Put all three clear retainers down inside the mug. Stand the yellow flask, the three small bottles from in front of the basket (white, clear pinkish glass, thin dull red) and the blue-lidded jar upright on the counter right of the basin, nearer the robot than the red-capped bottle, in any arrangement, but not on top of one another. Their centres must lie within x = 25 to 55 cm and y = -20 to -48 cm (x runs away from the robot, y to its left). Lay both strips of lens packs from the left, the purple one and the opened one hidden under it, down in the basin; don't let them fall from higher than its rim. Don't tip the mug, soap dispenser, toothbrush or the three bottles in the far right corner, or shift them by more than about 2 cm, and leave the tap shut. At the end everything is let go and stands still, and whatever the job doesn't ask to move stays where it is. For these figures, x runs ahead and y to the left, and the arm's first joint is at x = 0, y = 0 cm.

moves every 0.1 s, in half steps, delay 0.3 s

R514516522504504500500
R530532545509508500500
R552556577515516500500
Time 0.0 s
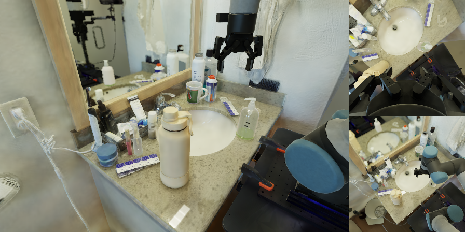C531 R547551393500600497598500518085

R563566593518518499500
R572576606521522499500
R574578607519520498500
R576582608521522499500
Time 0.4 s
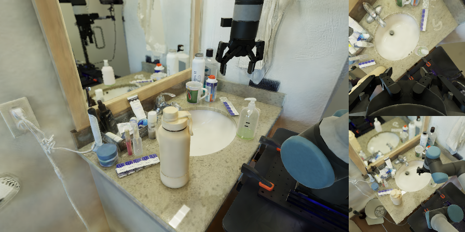C531 R552557402500600504599500512085

R576582606521520499500
R575582605521522499500
R575582605518522499500
R573582604518522499500
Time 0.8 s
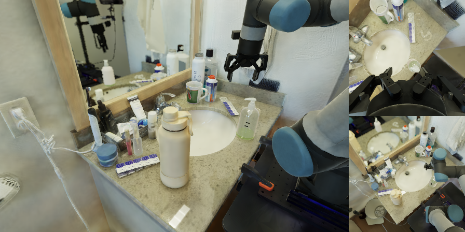C531 R565571422502598518600498498085

R574582603518520499500
R561568583516516499500
R550558567512514499500
R527532532504508500500
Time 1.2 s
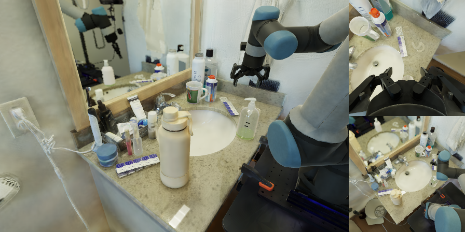C531 R579584442506595530599499484085

R513518510
R500504496
R502504496
R502504496
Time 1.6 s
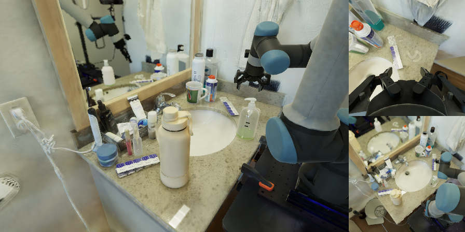C531 R586593454509593536597500477085

hold
hold
hold
R496514522506512496494
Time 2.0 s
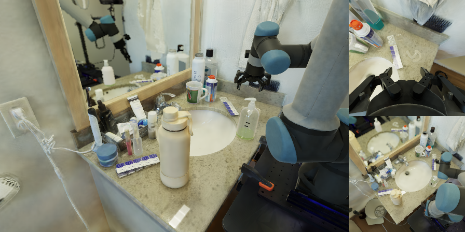C531 R587593453508593536597500477085

R495528548510524492494
R496548584517544486485
R499558603520554485490
R503568618523560484481
R509572619521558483489
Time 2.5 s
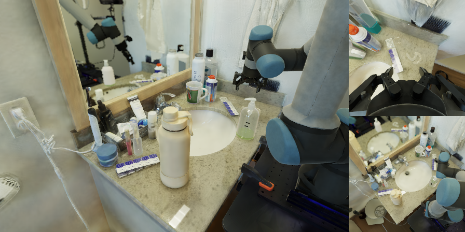C531 R586596459515591539594498467079

R515570615522560481478
R516566609524562481488
R513552586524560482487
R511540567522558481500
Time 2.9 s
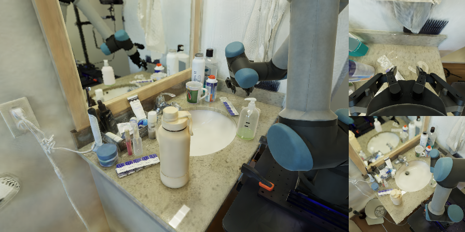C531 R587608479539583540576496435059

R504520535514536489500
R499508517507514494500
hold
hold
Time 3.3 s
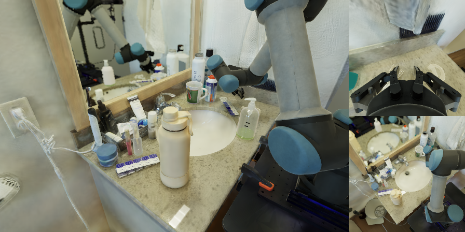C531 R590617494562572532547499412046

hold
hold
R497510507500482500500
R491520514500462500500
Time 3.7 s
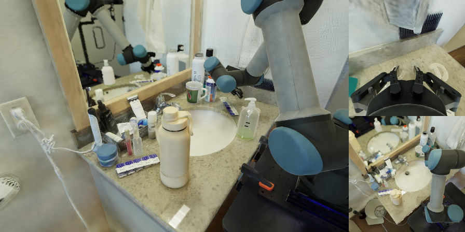C531 R590618495563571532545500410046

R492526512500466500500
R497526505500486500500
R502524501
R502522501
R502514501500500500489
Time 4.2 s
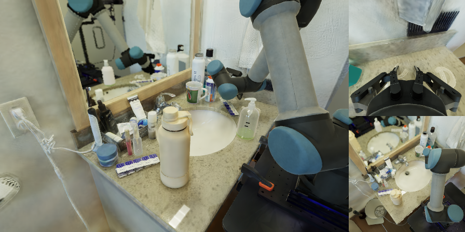C531 R589621497557571542559500419046

R503506503500500500489
R501500503500500500473
R502502501500500500483
R500502500500500500466
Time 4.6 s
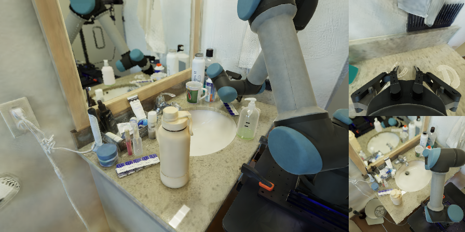C531 R589624496557571542559500419040

R502500501500500500481
R500500500500500500483
R500500500500500500493
R500498500500500500493
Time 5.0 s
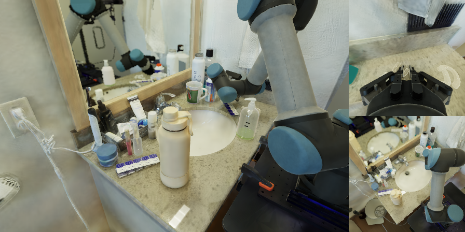C531 R589624497557571542559500419007

R500500500500500500493
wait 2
R499474497
R498448495
R488430479494492499493
R480432462489484499493
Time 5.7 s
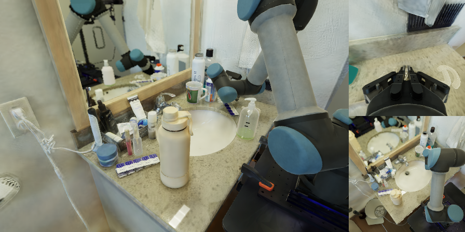C531 R589624497557571542559500419007

R452442432478466501493
R433448412471456500493
R406450428463446498493
R395444456463444498493
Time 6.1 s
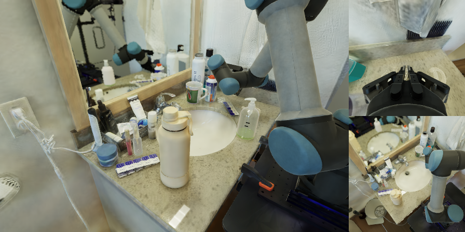C531 R586613492555572542564496423007

R378438492461442499493
R373432507462442500493
R370430528461440499493
R373432536461438499493
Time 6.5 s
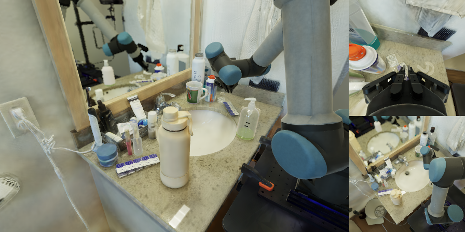C531 R570604481541582540585481450007

R381436557465446499493
R388442569471456500493
R411462578478464501493
R427480572478464501493
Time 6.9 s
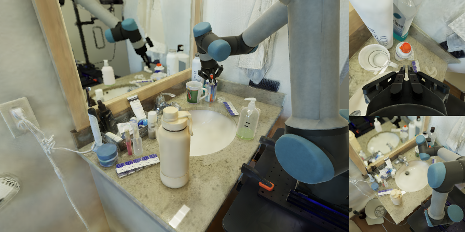C531 R547592486528591531596474491007

R457512550487478500493
R472530531494490499493
R490530511
R496514505
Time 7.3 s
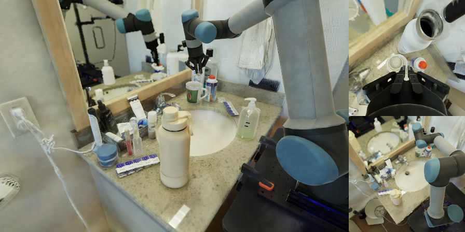C531 R531586500521595522595475520008

hold
hold
hold
hold
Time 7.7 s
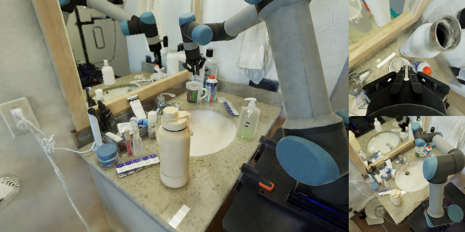C531 R530590501521595522595474520008

R500514500
R501526498
R502540496
R501544498
R501548498
R501548498
R501548498
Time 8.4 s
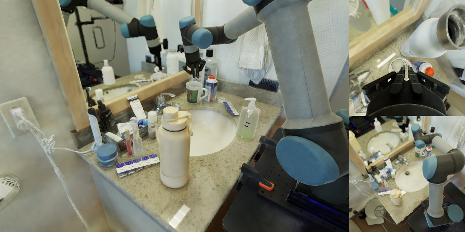C531 R530594501521595523595475520008

R501548498
R501544498
R501542498
R501526498
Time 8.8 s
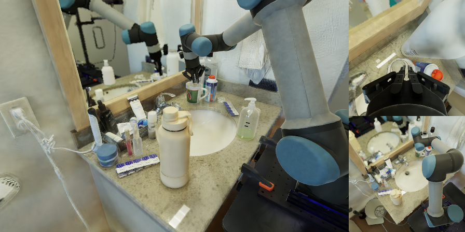C531 R530602501521595523595475520008

R501514498
R501504498498500499514
R501504498498500499509
R501504498500500500509
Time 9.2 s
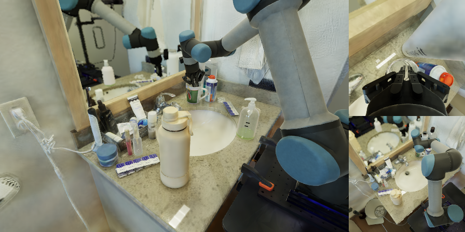C531 R530607501521595523595475520008

hold
hold
hold
hold
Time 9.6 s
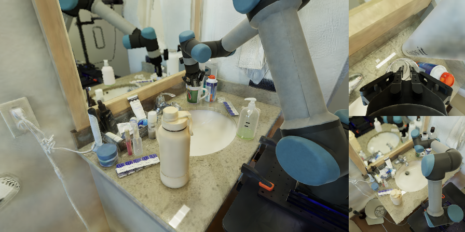C531 R530608501521595522595474520017

R500468500
R500436500
R503402499500504500500
R504392500500506500500
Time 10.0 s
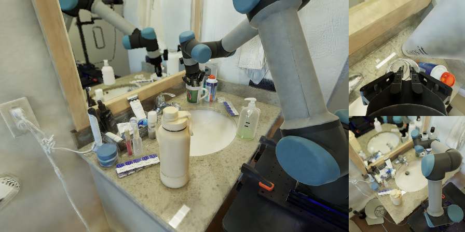C531 R530608501521595522595474520017

R519374493506530501500
R530362487510552502500
R544358481513574501505
R549364479512576503505
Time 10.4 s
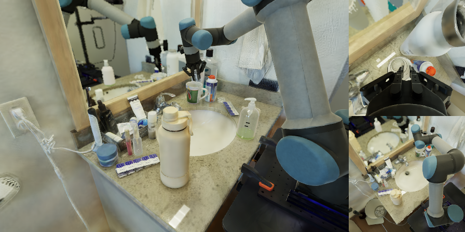C531 R531592500522595521595474517017

R560414471512576503508
R570462464512574503500
R571520460513578501506
R570542460513580501500
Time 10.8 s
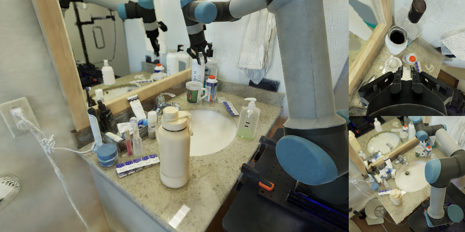C531 R538569496529594516593475474021

R570578458513582501506
R574594455512580503500
R579614453512580503505
R579618453512578503500
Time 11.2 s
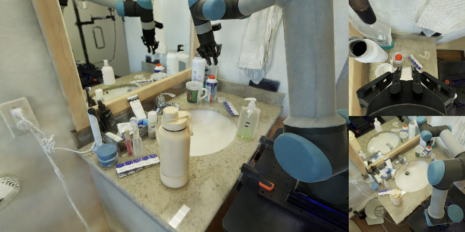C531 R550572489534594507570480432028

R582614456513578501505
R581608458513580501500
R582594465512582503505
R582586470512582503500
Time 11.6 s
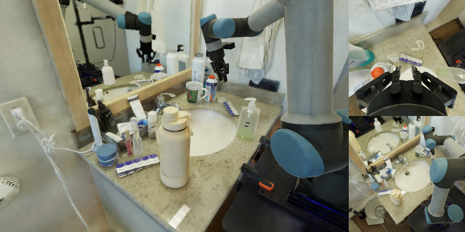C531 R564592481534594497529487405033

R583566477512582503500
R584554481512582503500
R576534489510576502500
R569520494510568502500
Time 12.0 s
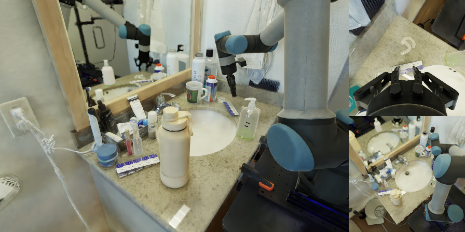C531 R579609475528595488478494403038

R540508499506540501500
R518504499502518501500
hold
hold
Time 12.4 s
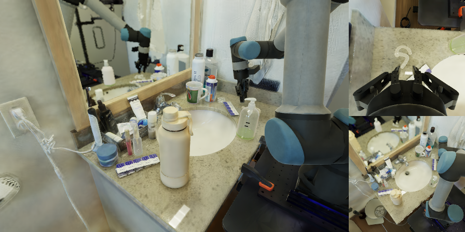C531 R592614473521596483438500422038

hold
hold
R507518494502502501500
R514534489500504500500
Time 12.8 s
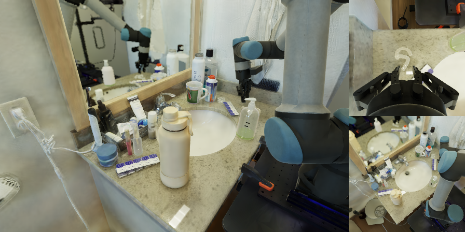C531 R593615473520596483435500424038

R516542490
R512536492500504500500
R506528496
R504524495
R501522498
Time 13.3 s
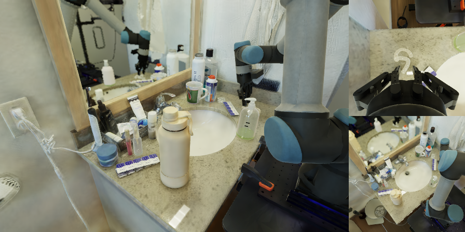C531 R595620472519597483433500425038

R502522496
R501516498498500499495
R502508496498500499495
R501502498498500499483
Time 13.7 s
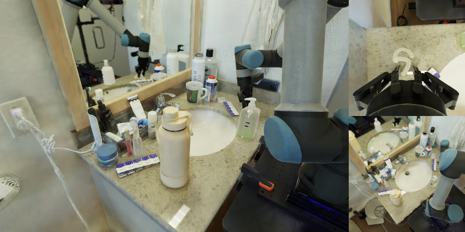C531 R596624472519597483433500426038

R498500499500500500488
R498500499500500500468
R498500499500500500479
R500500500500500500480
